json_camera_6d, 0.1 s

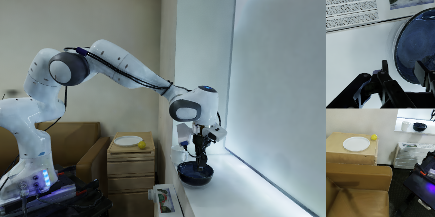R 157 246 704, 0 92 39, 4 -39 92, 46. Camera 709, 1 -99 -13
{"arm": {"position": [0.157, 0.246, 0.704], "rotation": [-0.999, -0.020, 0.037, 0.042, -0.387, 0.921], "gripper": 0.046}}

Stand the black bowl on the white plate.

{"arm": {"position": [0.157, 0.268, 0.713], "rotation": [-0.999, -0.019, 0.038, 0.042, -0.388, 0.921], "gripper": 0.046}}
